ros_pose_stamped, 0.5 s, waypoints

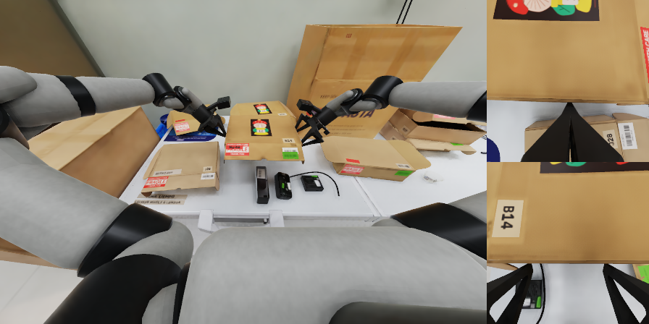R 507 -157 170, 0 61 -79, 100 -3 -2, 89. L 515 137 178, 0 -62 -79, -100 0 0, 0. Base. Camera 63 60 488, 70 0 -72, 0 -100 0
right_pose: {position: {x: 0.5070, y: -0.1573, z: 0.1701}, orientation: {x: -0.680, y: -0.658, z: -0.225, w: 0.231}}
right_gripper: {position: 0.0892}
left_pose: {position: {x: 0.5153, y: 0.1369, z: 0.1777}, orientation: {x: 0.668, y: -0.668, z: 0.232, w: 0.230}}
left_gripper: {position: 0.0000}
base: {forward: 0.0000, left: 0.0000, turn_left: 0.000}

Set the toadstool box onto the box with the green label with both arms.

right_pose: {position: {x: 0.5070, y: -0.1573, z: 0.1701}, orientation: {x: -0.680, y: -0.659, z: -0.226, w: 0.230}}
right_gripper: {position: 0.0898}
left_pose: {position: {x: 0.5155, y: 0.1369, z: 0.1778}, orientation: {x: 0.669, y: -0.668, z: 0.233, w: 0.230}}
base: {forward: -0.0003, left: -0.0251, turn_left: 0.000}
